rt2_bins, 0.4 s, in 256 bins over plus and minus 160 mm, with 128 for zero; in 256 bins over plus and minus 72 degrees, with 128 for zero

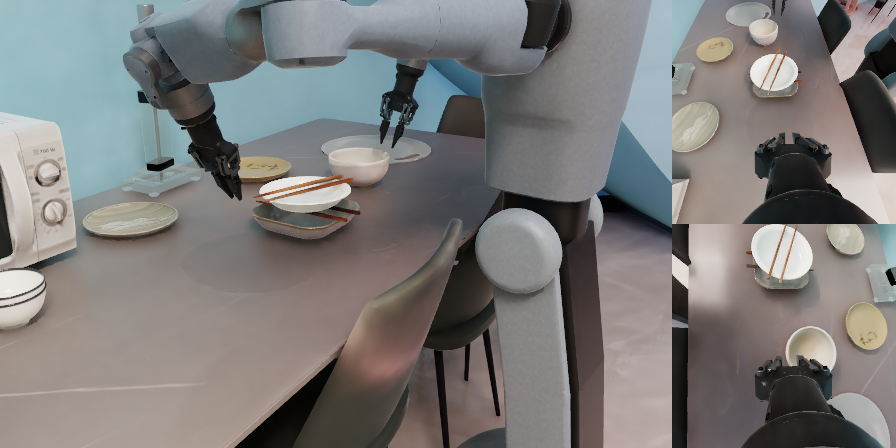R 504 -271 125, 17 22 -96, 98 0 18, 31. L 441 326 160, 2 -44 -90, -100 -2 -1, 18. Camera -386 1129 541, 56 -75 -36, -80 -60 0

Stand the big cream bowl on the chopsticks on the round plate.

0 128 128 128 128 128 128 176 125 146 129 128 128 132 208
